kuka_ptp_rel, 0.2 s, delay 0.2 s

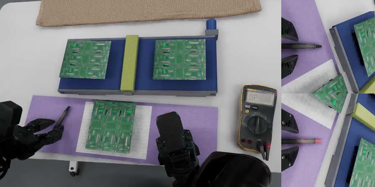R joints 1 -60 43 -134 -72 32 -49, 304 -156 21, 55 18 -82, 31 -95 0, 33. L joints 11 64 -26 -132 66 38 31, 321 200 18, 52 -24 -82, -42 -91 -1, 34. Camera 156 -200 752, 34 18 -92, 7 -98 -17

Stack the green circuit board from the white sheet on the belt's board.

R: PTP_REL {A1 -0.42, A2 -1.72, A3 -1.46, A4 -2.88, A5 -3.74, A6 0.67, A7 -2.05}
R: GRIP(33.6)
L: PTP_REL {A1 0.47, A2 2.22, A3 2.30, A4 -2.63, A5 4.16, A6 0.40, A7 1.79}
L: GRIP(34.5)
